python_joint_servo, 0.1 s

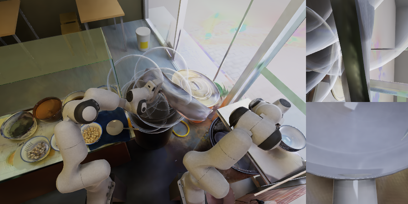R joints -50 33 -7 -102 6 138 34, 380 -861 152, 4 -5 -100, -75 -66 0, 36. L joints 18 40 -55 -121 9 202 -15, 582 -103 292, 53 -71 -46, 28 -37 89, 8. Camera -154 -25 1219, 56 -2 -83, -2 -100 1
right.servo_j([-0.865, 0.572, -0.119, -1.779, 0.103, 2.414, 0.595])
right.gripper.move(0.036)
left.servo_j([0.307, 0.690, -0.960, -2.120, 0.155, 3.521, -0.264])
left.gripper.move(0.008)

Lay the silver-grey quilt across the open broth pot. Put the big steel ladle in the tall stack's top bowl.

right.servo_j([-0.860, 0.530, -0.126, -1.773, 0.091, 2.357, 0.603])
right.gripper.move(0.000)
left.gripper.move(0.000)
